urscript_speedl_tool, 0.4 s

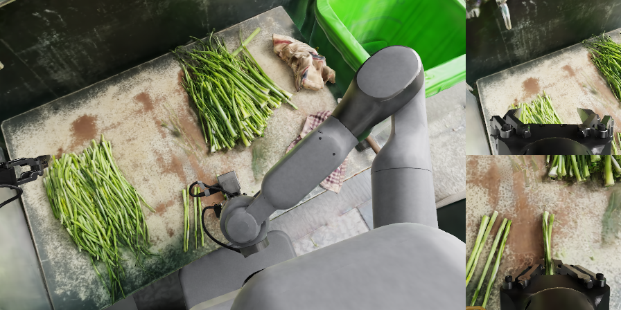R -13 901 182, -12 94 31, 93 0 37, 11. L -378 559 194, -2 82 57, 100 0 4, 88. Camera 914, 0 94 34, 100 0 0

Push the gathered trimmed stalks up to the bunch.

speedl(in_tool([0.028, -0.035, -0.067, 0.01, 0.00, 0.08]), a=5) # right
rq_move(233) # right
speedl(in_tool([0.000, 0.000, 0.000, 0.00, 0.00, 0.00]), a=5) # left
rq_move(0) # left
